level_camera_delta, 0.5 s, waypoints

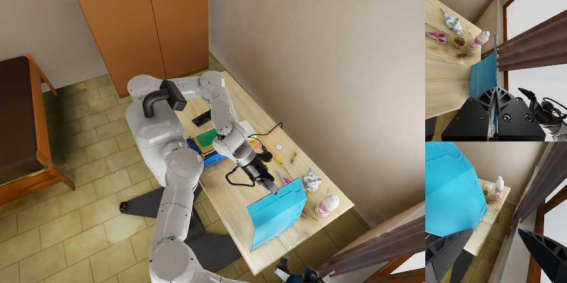R 285 854 102, 41 71 58, 81 0 -58, 89. L 220 778 344, 64 64 -43, 34 -73 -60, 3. Camera 1108, 0 81 59, 100 0 0

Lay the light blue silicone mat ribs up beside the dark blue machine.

R500500500 L431563627510500506497
